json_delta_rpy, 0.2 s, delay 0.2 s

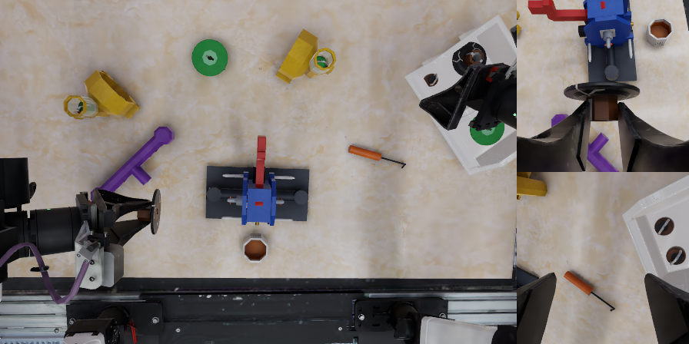R 453 -315 140, 47 44 -76, 15 -89 -42, 89. L 276 182 223, -2 -87 -49, -99 8 -10, 28. Camera 401 23 783, -11 -3 -99, 0 -100 3

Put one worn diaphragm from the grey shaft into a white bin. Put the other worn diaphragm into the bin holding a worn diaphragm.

{"right": {"position": {"x": -15.1, "y": 23.4, "z": 6.7}, "rotation": {"roll": 4.9, "pitch": 0.6, "yaw": 1.0}, "grip": 0.99}, "left": {"position": {"x": 3.9, "y": -25.3, "z": 4.6}, "rotation": {"roll": -0.9, "pitch": -1.4, "yaw": -2.0}, "grip": 0.00}}
